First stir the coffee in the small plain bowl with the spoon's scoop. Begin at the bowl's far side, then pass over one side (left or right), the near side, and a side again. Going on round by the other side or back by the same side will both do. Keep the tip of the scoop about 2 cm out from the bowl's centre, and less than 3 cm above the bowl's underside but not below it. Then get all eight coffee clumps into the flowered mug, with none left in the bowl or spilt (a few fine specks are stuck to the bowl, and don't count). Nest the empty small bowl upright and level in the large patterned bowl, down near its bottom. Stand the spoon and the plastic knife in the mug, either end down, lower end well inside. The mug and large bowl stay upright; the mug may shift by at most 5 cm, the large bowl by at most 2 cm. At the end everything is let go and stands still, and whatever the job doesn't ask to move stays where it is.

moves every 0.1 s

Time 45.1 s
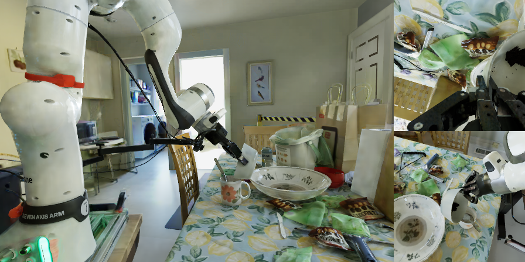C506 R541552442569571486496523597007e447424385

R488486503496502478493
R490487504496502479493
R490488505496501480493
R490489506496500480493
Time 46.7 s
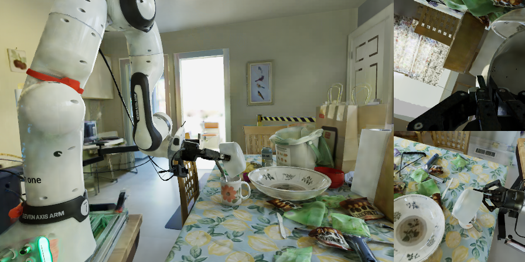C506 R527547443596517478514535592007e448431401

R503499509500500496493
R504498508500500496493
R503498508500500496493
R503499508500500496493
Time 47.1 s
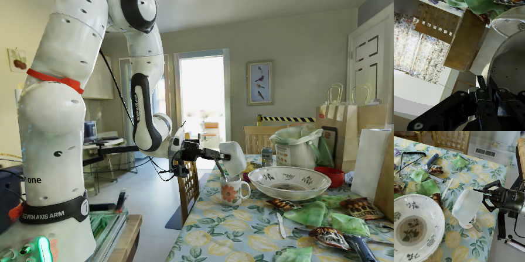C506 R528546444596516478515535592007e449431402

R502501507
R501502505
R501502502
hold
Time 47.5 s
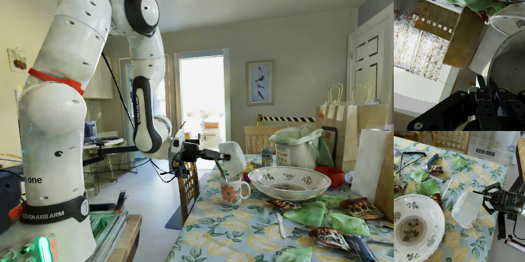C506 R528547446597514478516535593007e450433404

R502499499
R501498499
R500498499
hold
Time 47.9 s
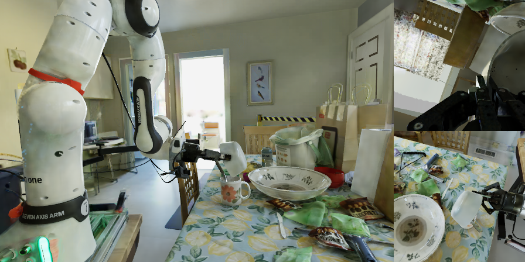C506 R528547446597513478516535592007e450433404

hold
R510496493505502503493
R521493487509505506493
R533494480515508509493
R541495475520510511493
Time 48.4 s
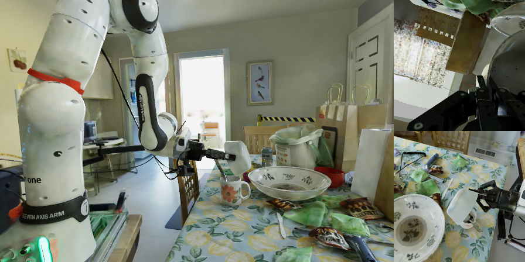C506 R534547443595519476519527594007e450432401

R531496479516508509493
R529499479517509510493
R528503482519509511493
R531506482522511513493
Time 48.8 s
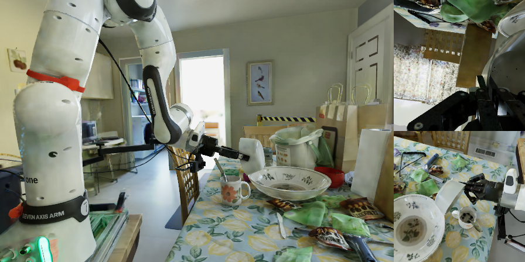C506 R545547437591532472525513596007e451429395

R535507480523513514493
R536507482524514514493
R535508485524513514493
R534510489525513514493
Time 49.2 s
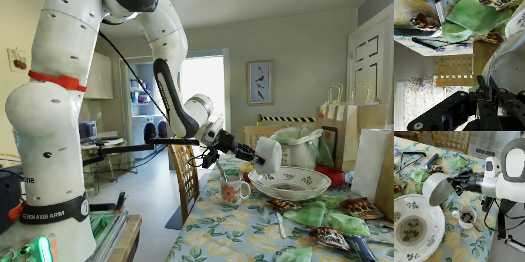C506 R556549431582549470536496593007e454428389

R534511493525513513493
R535514497525513513493
R536517502525513513493
R536521508525512514493
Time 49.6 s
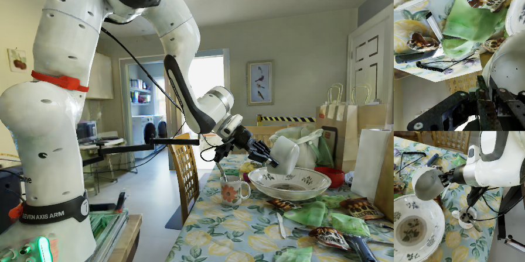C506 R566551428572564473550479584007e459430386

R537523512525512514493
R536524518525511515493
R536523523525511514493
R533523530526510514493
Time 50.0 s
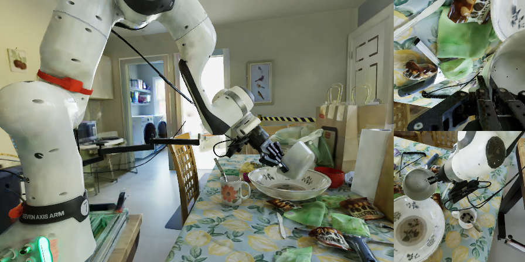C506 R575557430560578480564469571007e467435384

R530522535526510513493
R526521540526510513493
R523520543527510513493
R520518546527510512493
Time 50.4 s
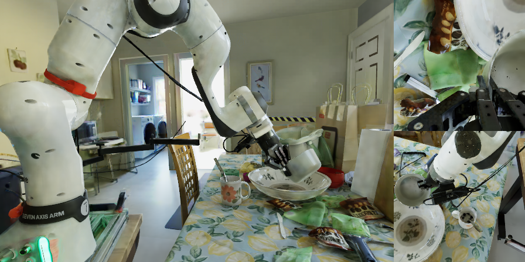C506 R580563439548587492576463554007e475442383

R518516547527510512493
R515514548528511512493
R513513549528511512493
R511511550528511511493
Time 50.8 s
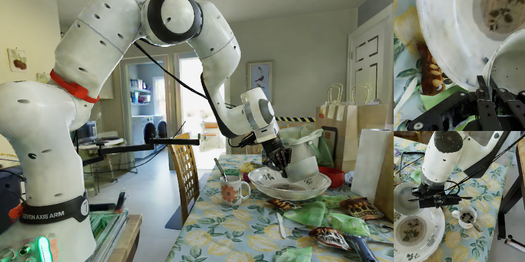C506 R581568451537593507586463536007e482449381

R510510550528511511493
R508509552529512511493
R507508552529512511493
R506507553529513510493
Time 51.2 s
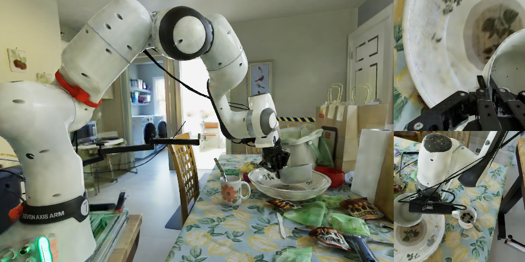C506 R579573465527593524593468518007e488457380

R505506553529513510493
R508502540523510507493
R507502537519509506493
R507502536516509504493
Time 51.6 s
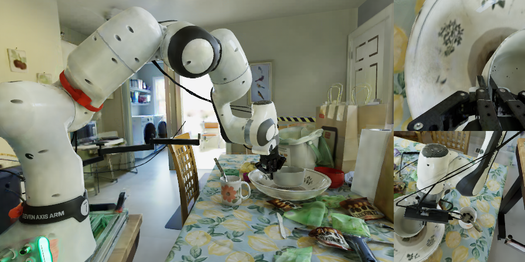C506 R577577477522590538596474506007e492465381

R508507528513508503493
R510514521511506501493
R511515514509505501493
R514515508507505500493
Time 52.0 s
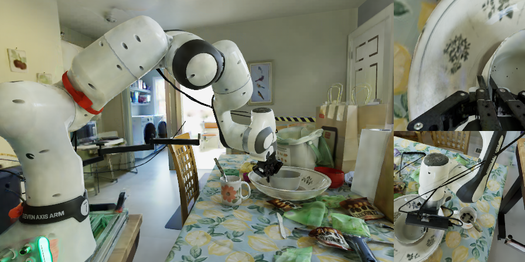C506 R575583482520589542597476503007e494470382

R516508505506505499493
R516500504506504498493
R513499503505504499493
R511499502505504499493
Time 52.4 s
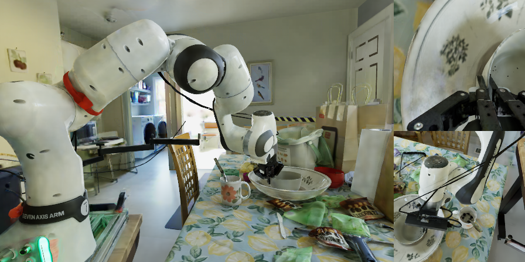C506 R577584482521588543597476502007e494472383

R511499502505504500532
R511499502505504500532
R509499501504503500531
R504502500502501500522
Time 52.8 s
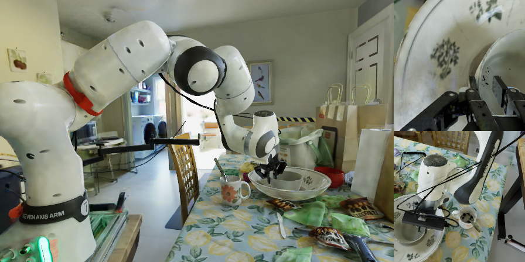C506 R579583483523586545597475498031e495473383

R500503500501500500512
R499503500
R498502500
hold
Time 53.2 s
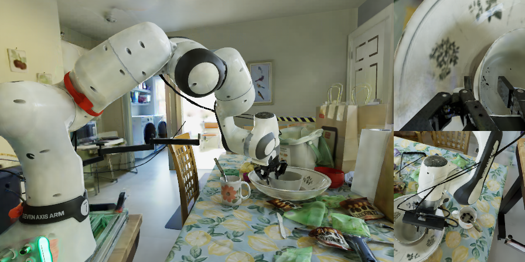C506 R580584483523586546597475497039e495473383

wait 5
R497487494
R494476489
R491463482
R486455474498501502500
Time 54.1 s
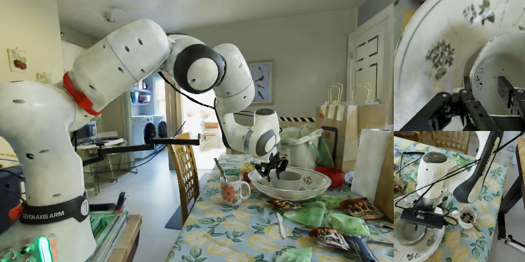C506 R581579482524585547597474497039e494470381

R481457462496501504500
R478463452494502505500
R479473456494502505500
R477483452493502506500
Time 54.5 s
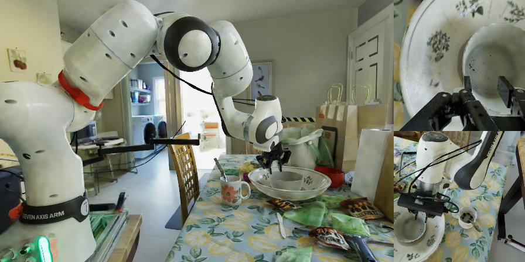C506 R580569473524587544597476494039e490460376

R475492450493503507500
R475495447492503507500
R476499444492504507500
R476500443492504508500
